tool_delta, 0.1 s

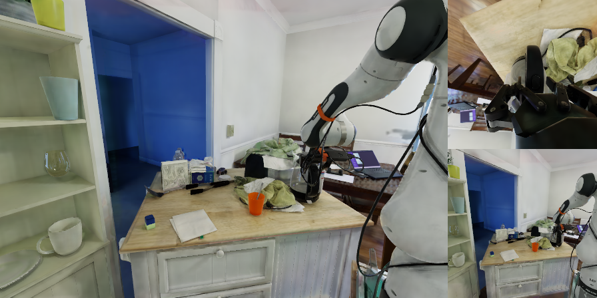R 434 305 873, 5 93 37, -99 1 11, 67. Camera 479, 0 22 98, 100 -2 0

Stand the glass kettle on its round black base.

R501497430498499501501
